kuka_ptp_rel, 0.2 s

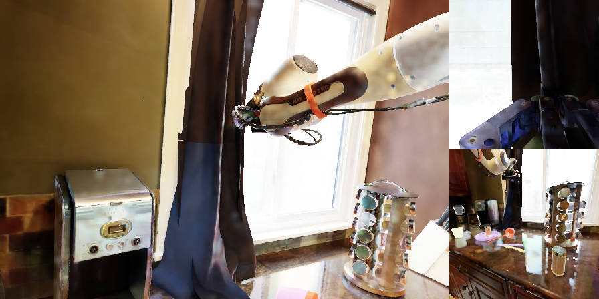R joints 32 17 -31 -94 -8 169 17, 826 49 507, 86 -8 -50, 9 100 0, 6. Camera 55 584 517, 84 -53 -10, -52 -85 9

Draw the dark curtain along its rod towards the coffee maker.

PTP_REL {A1 0.55, A2 0.21, A3 -0.26, A4 0.28, A5 -0.32, A6 -0.16, A7 0.63}
GRIP(0.4)
